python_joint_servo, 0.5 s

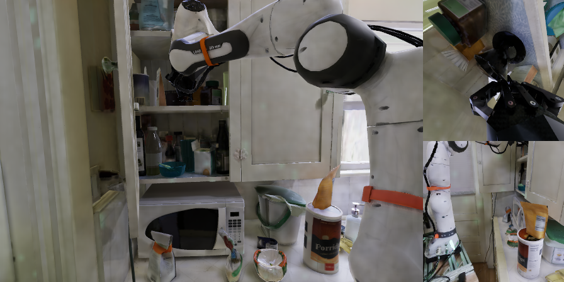R joints -5 6 16 -76 -31 140 -13, 765 84 756, 86 -16 -48, -21 75 -63, 11. Camera -80 413 598, 85 -51 -10, -52 -86 -1
arm.servo_j([-0.086, 0.113, 0.285, -1.334, -0.536, 2.436, -0.226])
arm.gripper.move(0.011)

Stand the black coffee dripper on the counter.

arm.servo_j([-0.043, -0.257, 0.361, -1.703, -0.523, 2.359, -0.051])
arm.gripper.move(0.000)
